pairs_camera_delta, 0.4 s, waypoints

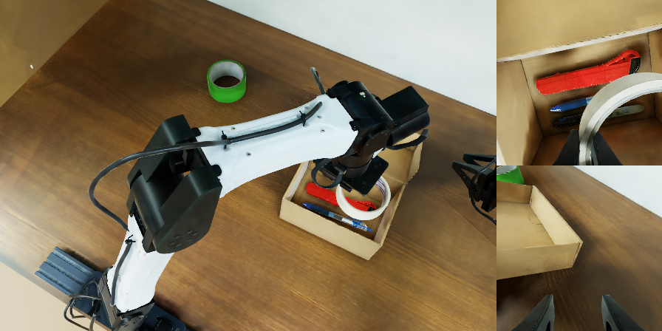R 412 -4 805, -55 -49 68, 83 -42 38, 33. L 171 21 745, 13 31 94, 78 56 -29, 9. Camera 811, 0 -47 -88

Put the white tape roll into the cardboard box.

R: rotation rx=+0.1 ry=+0.0 rz=+0.0 grip=+1 | L: position x=+6 y=-7 z=-5 rotation rx=+1.1 ry=+0.3 rz=-1.9 grip=-9
